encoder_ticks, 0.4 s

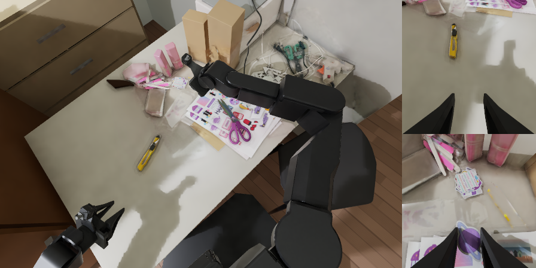R joints -79 57 73 -92 -81 -20 62, 672 -324 66, 58 13 -81, 24 -97 1, 29. L joints 76 -64 -72 124 89 -9 -46, 469 129 97, 30 -73 -61, -93 -37 0, 38. Torso joints 220. Base. Camera 260 -96 722, 34 -17 -92, -62 -78 -9
1145,2697,2883,998,1129,1820,2759,29,2911,1316,1231,3462,3063,1944,1526,38,220,0,0,2048

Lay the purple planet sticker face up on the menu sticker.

1144,2626,2886,1029,1169,1701,2767,24,2911,1316,1231,3462,3063,1944,1526,38,220,0,0,2049
